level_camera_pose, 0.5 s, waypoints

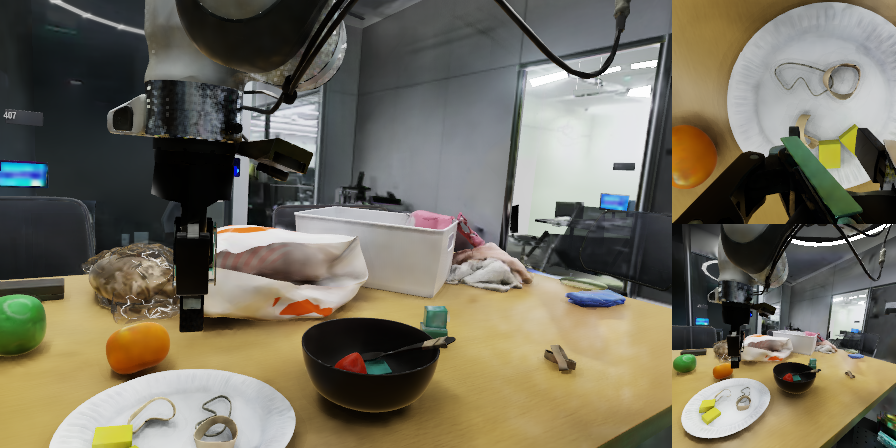R -136 152 415, -1 100 2, 31 2 -95, 42. Camera 279, 1 13 99, 100 -6 0
R466538354499600502531502405042

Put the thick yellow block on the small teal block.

R451543343500600500537500407042
